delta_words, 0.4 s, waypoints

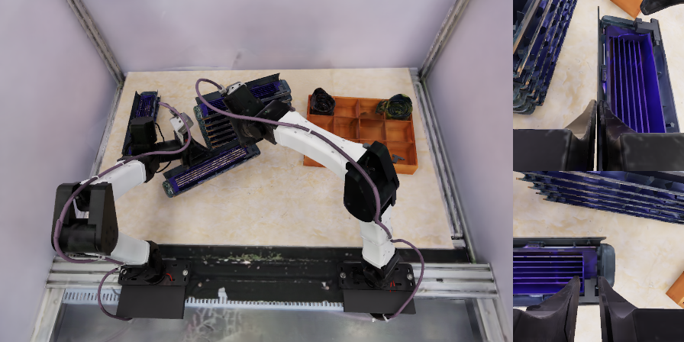R -75 781 533, -31 77 55, 88 1 48, 19. L -187 825 514, 87 29 39, 46 -26 -85, 4. Camera 956, -5 88 48, 100 6 0

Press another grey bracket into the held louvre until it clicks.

R right 9 down 8 near 13 tipnear 16 ccw 2 tipright 5 close 1 L close 4
